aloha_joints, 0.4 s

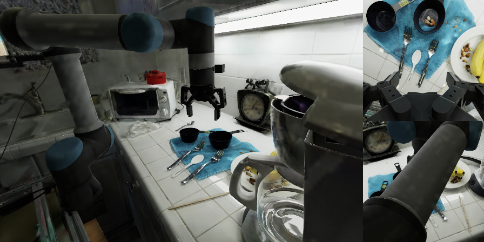R joints -227 -93 100 -96 -90 -75, 412 -252 183, -1 0 -100, 46 -89 0, 85. Camera 68 -681 402, 48 79 -39, 83 -55 -8
[-3.970, -1.631, 1.741, -1.680, -1.574, -1.304, 1.00]

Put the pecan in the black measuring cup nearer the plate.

[-3.982, -1.641, 1.747, -1.680, -1.573, -1.284, 1.00]
